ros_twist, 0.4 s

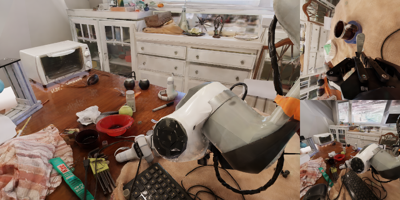R 459 53 80, -7 -77 -63, -29 62 -73, 11. Camera 386 533 512, 45 -73 -51, -86 -52 -1

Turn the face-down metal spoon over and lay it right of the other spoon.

twist: {linear: {x: -0.002, y: 0.003, z: 0.025}, angular: {x: -0.54, y: 0.29, z: 0.29}}
gripper: {position: 0.000}
